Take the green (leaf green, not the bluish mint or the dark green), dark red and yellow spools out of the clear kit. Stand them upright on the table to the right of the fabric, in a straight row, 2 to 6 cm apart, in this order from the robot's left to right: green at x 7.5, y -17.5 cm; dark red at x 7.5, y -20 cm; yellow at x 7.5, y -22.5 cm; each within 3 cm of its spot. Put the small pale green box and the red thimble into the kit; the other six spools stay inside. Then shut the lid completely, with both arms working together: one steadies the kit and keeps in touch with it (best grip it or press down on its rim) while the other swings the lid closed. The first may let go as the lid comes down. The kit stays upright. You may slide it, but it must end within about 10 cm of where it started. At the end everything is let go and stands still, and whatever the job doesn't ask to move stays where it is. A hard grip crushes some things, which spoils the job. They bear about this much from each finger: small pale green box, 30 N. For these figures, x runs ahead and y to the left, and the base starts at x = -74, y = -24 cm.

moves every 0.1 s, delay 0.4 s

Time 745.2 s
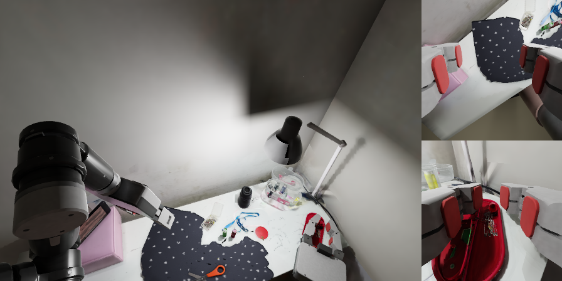C547 R613702332548519586587501451033e580626228 L455651314508598520593500463105e429604274 E500547

Re496500505
Re496500505
Re496500505
Re496500505
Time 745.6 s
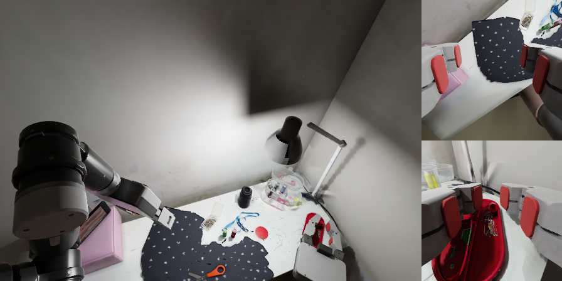C547 R613702332548519586587501451033e580626228 L455651314508598520593500463105e429604274 E500547

Re496500505
Re496500505
Re496500505
Re496500505
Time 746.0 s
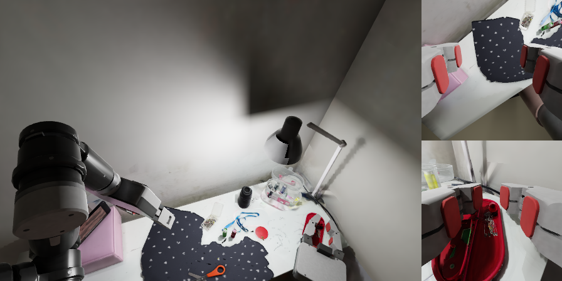C547 R613702332548519586587501451033e580626228 L455651314508598520593500463105e429604274 E500547

Re496500505
Re496500505
Re496500505
Re496500505
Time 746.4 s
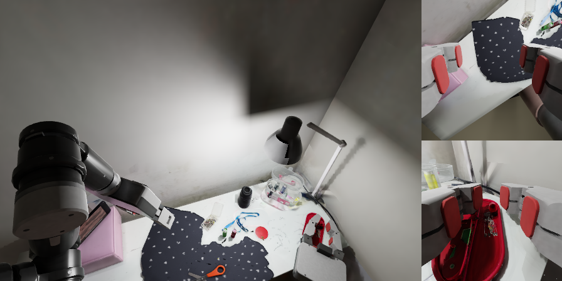C547 R613702332548519586587501451033e580626228 L455651314508598520593500463105e429604274 E500547

Re496500505
Re496500505
Re496500505
Re496500505
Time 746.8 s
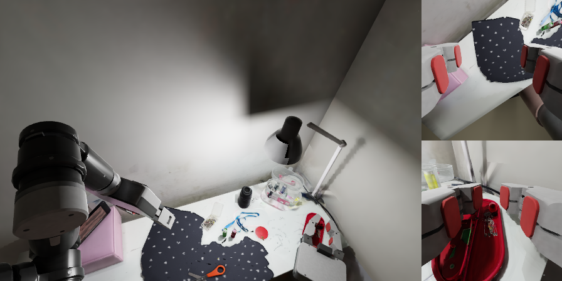C547 R613702332548519586587501451033e580626228 L455651314508598520593500463106e429604274 E500547

Re496500505
Re496500505
Re496500505
Re496500505
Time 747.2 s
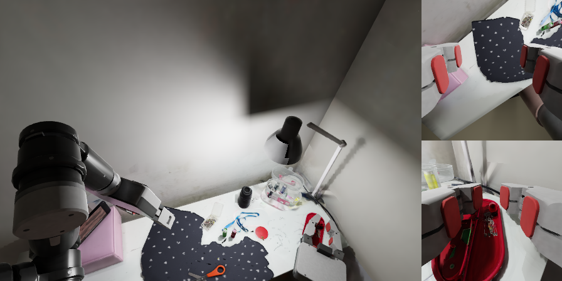C547 R613702332548519586587501451033e580626228 L455651314508598520593500463105e429604274 E500547

Re496500505
Re496500505
Re496500505
Re496500505
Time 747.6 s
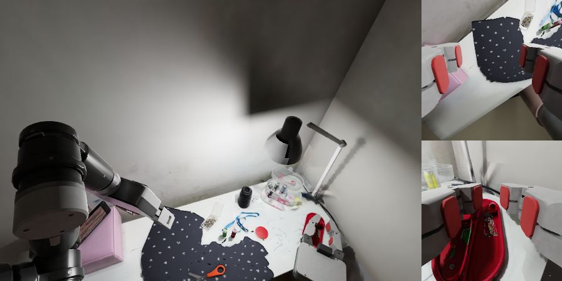C547 R613702332548519586587501451033e580626228 L455651314508598520593500463105e429604274 E500547

Re496500505
Re496500505
Re496500505
Re496500505
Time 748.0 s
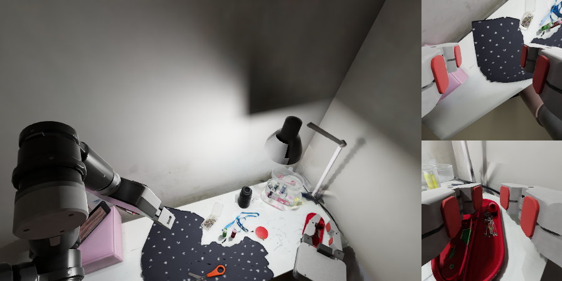C547 R613702332548519586587501451033e580626228 L455651314508598520593500463106e429604274 E500547

Re496500505
Re497500505
Re496500505
Re496500505
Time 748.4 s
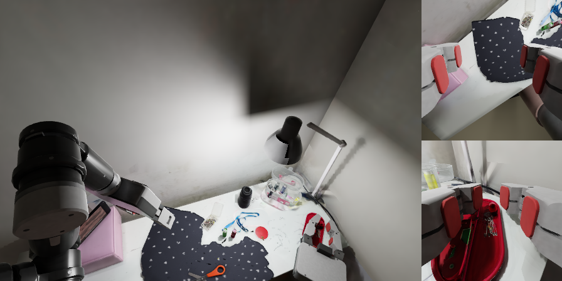C547 R613702332548519586587501451033e580626228 L455651314508598520593500463105e429604274 E500547

Re496500505
Re496500505
Re496500505
Re496500505
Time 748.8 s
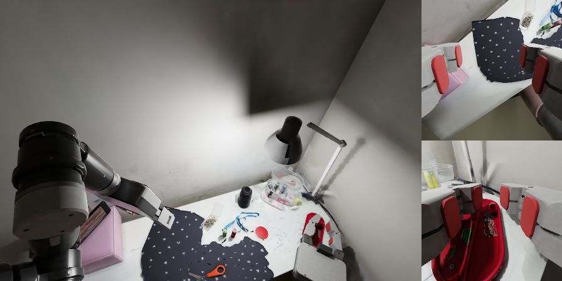C547 R613702332548519586587501451033e580626228 L455651314508598520593500463105e429604274 E500547

Re496500505
Re496500505
Re496500505
Re496500505
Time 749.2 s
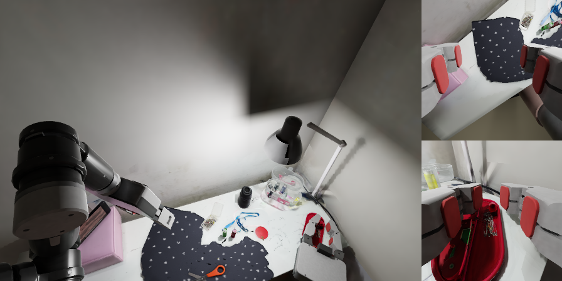C547 R613702332548519586587501451033e580626228 L455651314508598520593500463105e429604274 E500547

Re496500505
Re496500505
R500502501500500500492e499501512
R500503502500500500492e500501517
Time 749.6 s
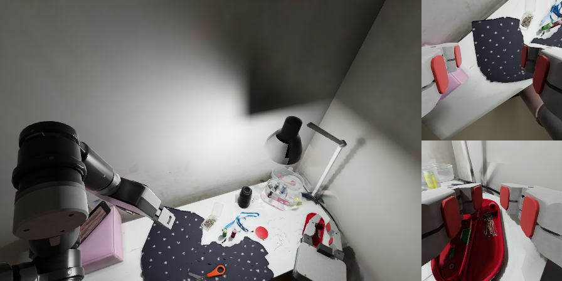C547 R613702332548519586587501451033e580626228 L455651314508598520593500463105e429604274 E500547

R500502503e498501513
R499501502e495500508
R498500501e494500506
R498500501e494500505
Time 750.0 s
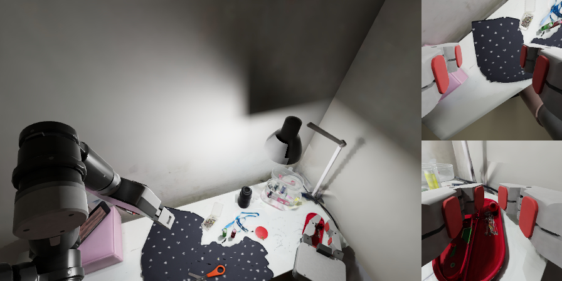C547 R613703332548520586587501451026e580626230 L455651314508598520593500463104e429604274 E500547

R498501501e494500506
R499501501e494500505
R499501501e494500504
R498501501e494500505
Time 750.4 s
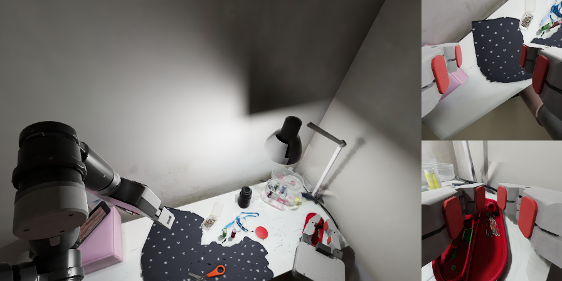C547 R612703333548519586587501451025e581626233 L455651314508598520593500463105e429604274 E500547

R498500501e494500505
R498500501
hold
R499501501
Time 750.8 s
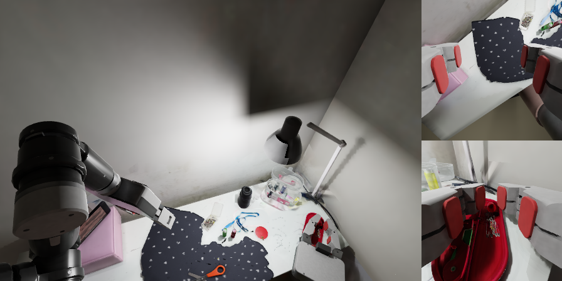C547 R613703333548519586587501451025e581626235 L455651314508598520593500463105e429604274 E500547

R498502501
R498502501
hold
hold
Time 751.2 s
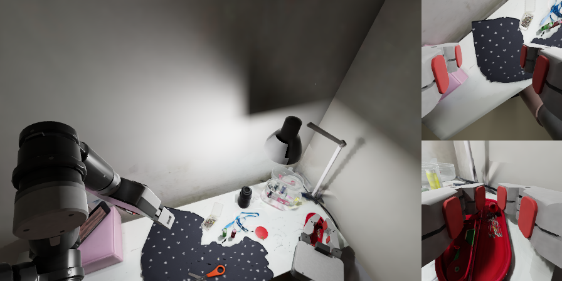C547 R612703333548519586587501451025e580626236 L455651314508598520593500463104e429604274 E500547

hold
hold
hold
hold
